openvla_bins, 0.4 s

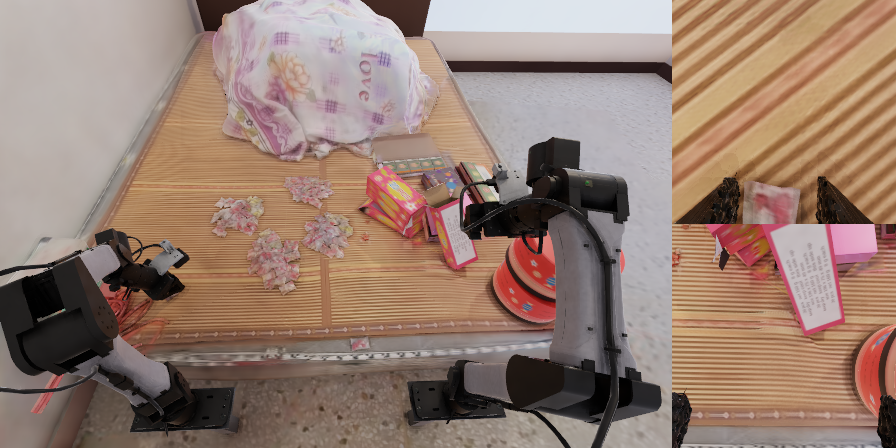R 321 6 631, -2 18 98, 100 -3 3, 94. L -445 168 831, 23 34 91, 81 46 -38, 39. Camera 801, 2 -62 -78

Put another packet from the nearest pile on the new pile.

128 128 128 128 128 128 255 158 105 140 127 111 91 107
